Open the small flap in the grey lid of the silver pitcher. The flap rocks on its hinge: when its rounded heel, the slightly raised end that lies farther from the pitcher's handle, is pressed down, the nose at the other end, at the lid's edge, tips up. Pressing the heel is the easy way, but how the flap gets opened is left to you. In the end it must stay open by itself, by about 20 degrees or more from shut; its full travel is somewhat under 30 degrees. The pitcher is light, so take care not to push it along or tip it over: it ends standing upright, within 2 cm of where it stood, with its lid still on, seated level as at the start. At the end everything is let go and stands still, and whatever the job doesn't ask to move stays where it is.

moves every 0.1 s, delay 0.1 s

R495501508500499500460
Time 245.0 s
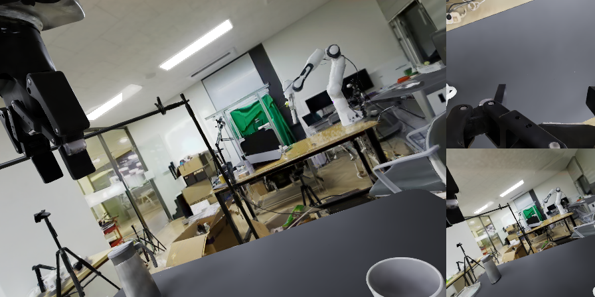C500 R453489316487597521422477558084e381420214

R490502516500499499460
R480506534499498499460
R474508545499498499460
R468509555499498499460
R468508556499497498460
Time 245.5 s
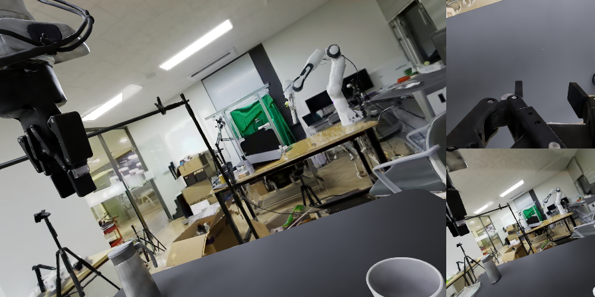C500 R444492331488597519420479556045e385417219

R466509557499497498460
R467510557499497499470
R467510557499497499479
R467509557499497498489
R466510557499497498500
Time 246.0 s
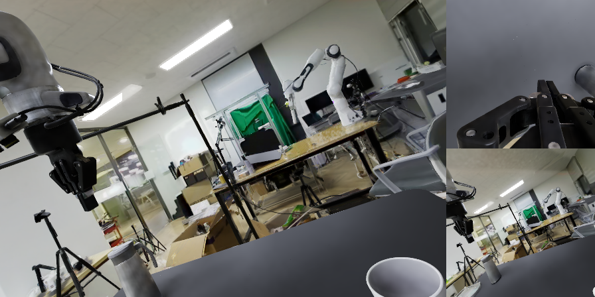C500 R427497361491598517416483551000e393409239

R467511557499496498500
R469511557499496498500
R468511557499497498500
R467512556498497498500
R468513556498496497500
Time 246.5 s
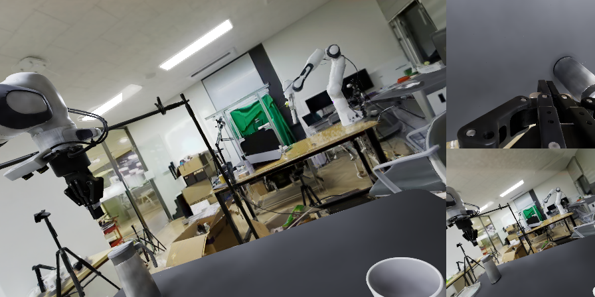C500 R409503390493599515412487545000e398407266

R469514556498496497500
R468515556499497498500
R468516555499497498500
R469517556498497498500
R470519553498497498500
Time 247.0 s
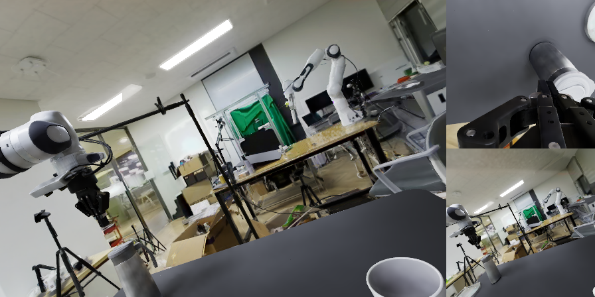C500 R391513422496599512408492538000e400418297

R471519551499497498500
R477518541499498498500
R481516533499498498500
R490510522
R493507515499498498500
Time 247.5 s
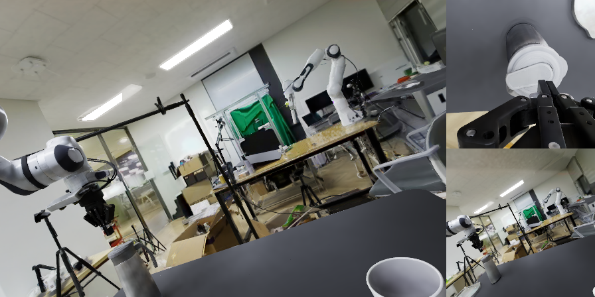C500 R380522441498599510406495534000e397433316

R497502506
R499500502
hold
hold
hold
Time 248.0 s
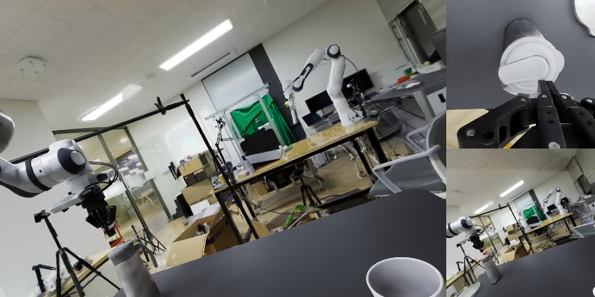C500 R379523444499600509406496533000e396437320

hold
hold
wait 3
R497504499500495500500
R495508498500490500500
R496515498500489499500
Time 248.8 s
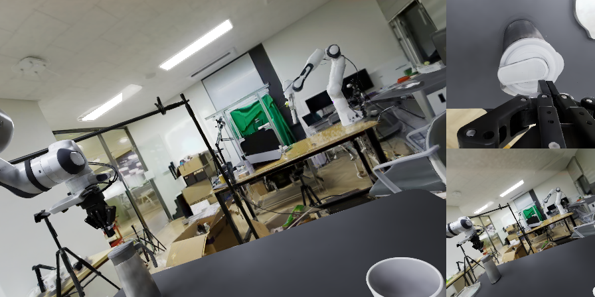C500 R378525443499600509403497526000e396437320

R498520499500489499500
R500519501500489499500
R500514501500489499500
R501507501500494500500
R500506501
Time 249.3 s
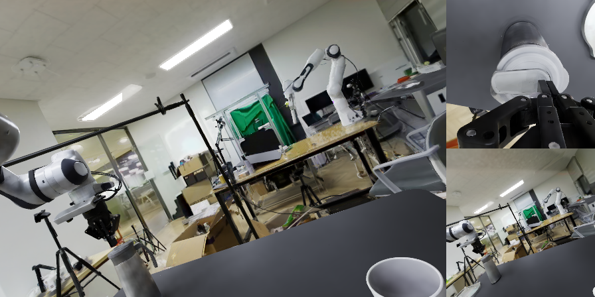C500 R377532442499600509400499509000e397439321

R500508501
R499508501
R499507501
R500507501
R500506501
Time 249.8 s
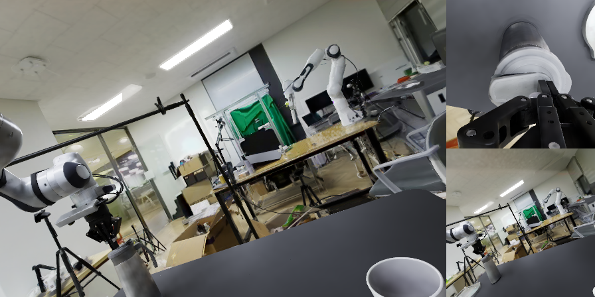C500 R377535442499600509400498508000e397440322

R500505501
R501499501
R501494500
R501482500500500500540
R501471500500500500540
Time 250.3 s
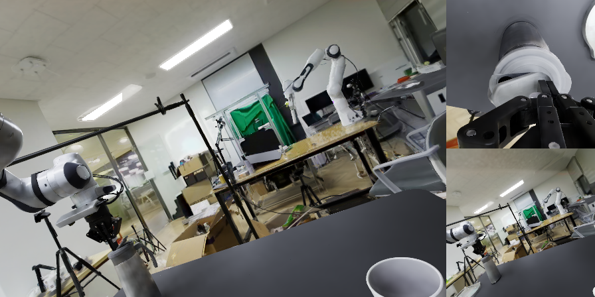C500 R377533443499600509400498508003e397439321

R500461499499500500540
R499459499499499500540
R499464500499499500540
R499470500500500500540
R499482500500500501540
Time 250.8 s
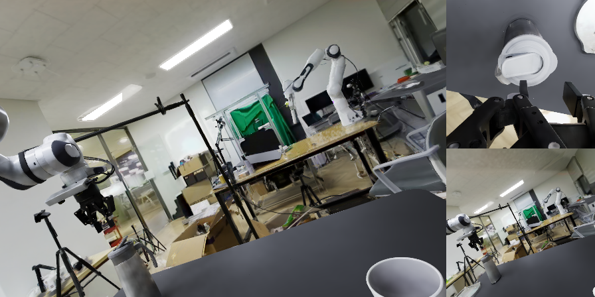C500 R378516443500600509400499508045e397436319

R499488500500500501534
R499495499499500500524
R500497500499500500515
R499499500500500500506
hold
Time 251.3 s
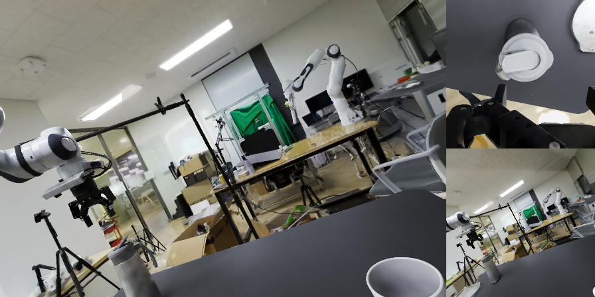C500 R377511442499600508400499508084e396435318

hold
hold
hold
hold
hold
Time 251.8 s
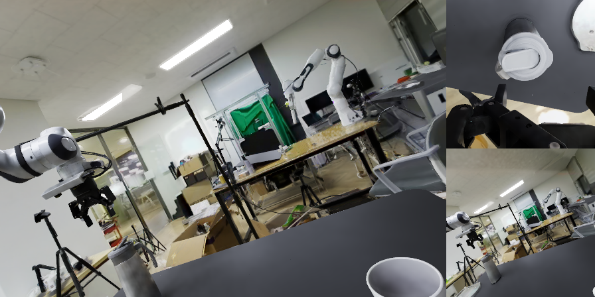C500 R377511443499600509400498508084e396435318

hold
hold
hold
hold
hold
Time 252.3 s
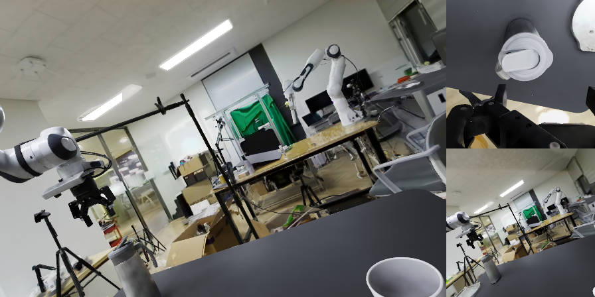C500 R377511443499600509400498508084e396435318

hold
hold
hold
hold
hold
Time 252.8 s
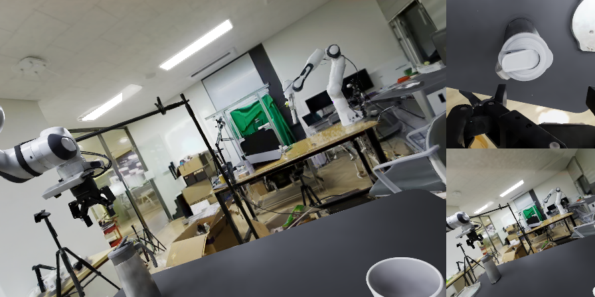C500 R377511443499600509400498508084e396435318

done
